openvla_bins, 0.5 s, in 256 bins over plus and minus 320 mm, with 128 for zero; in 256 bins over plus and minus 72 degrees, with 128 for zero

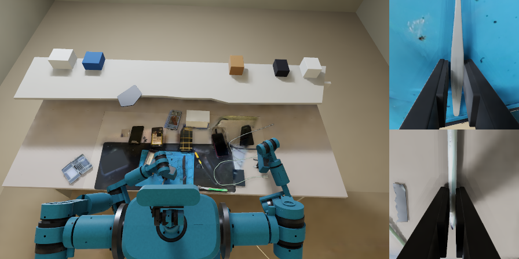R 393 226 1390, -3 53 85, -6 85 -53, 5. L -172 280 1335, -3 53 85, 93 31 -17, 13. Camera 1299, 3 -53 -85

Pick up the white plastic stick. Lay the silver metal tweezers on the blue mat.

128 124 122 128 128 128 0 127 124 123 128 128 128 0
